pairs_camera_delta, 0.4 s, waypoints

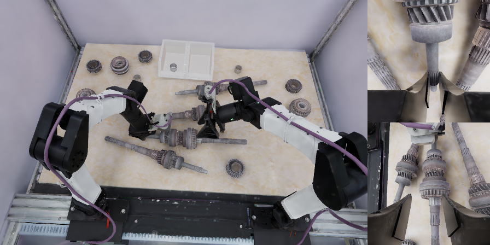R 56 19 781, -89 22 41, 12 -75 66, 56. L -153 52 890, 37 53 76, -12 84 -53, 17. Camera 840, 0 -46 -89

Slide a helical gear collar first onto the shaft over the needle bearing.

R: position x=+59 y=+22 z=-46 rotation rx=-9.4 ry=+6.3 rz=+5.5 grip=+30 | L: grip=-17
